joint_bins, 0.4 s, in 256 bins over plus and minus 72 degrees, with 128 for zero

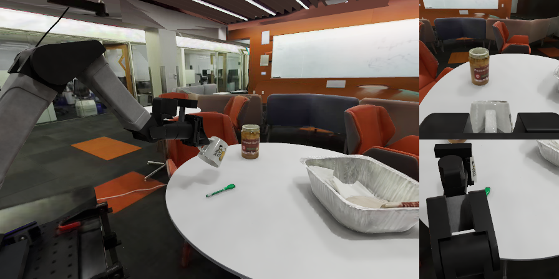R joints 23 129 74 42 10 1, 567 204 175, 95 20 -22, 21 -98 1, 13. Camera 204 -413 419, 50 81 -31, 84 -53 -3

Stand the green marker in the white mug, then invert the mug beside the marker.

134 146 133 145 133 127 0
